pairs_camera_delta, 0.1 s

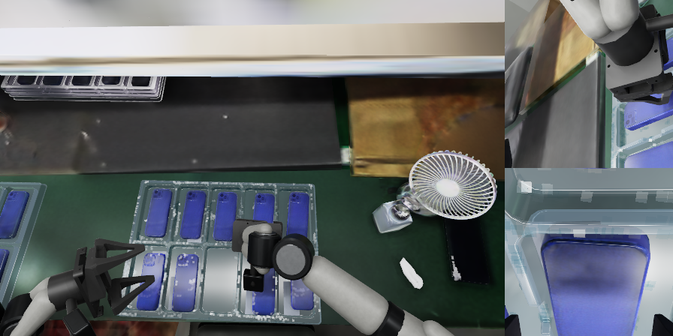R 22 152 712, 16 6 99, -99 -5 16, 56. L -190 169 516, 93 -23 30, 7 88 48, 71. Camera 772, -3 -39 -92

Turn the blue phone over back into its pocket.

R: position x=-1 y=+12 z=-52 rotation rx=+0.0 ry=+0.3 rz=+0.2 grip=-1 | L: position x=+0 y=+0 z=+0 rotation rx=+0.0 ry=+0.1 rz=+0.0 grip=+1
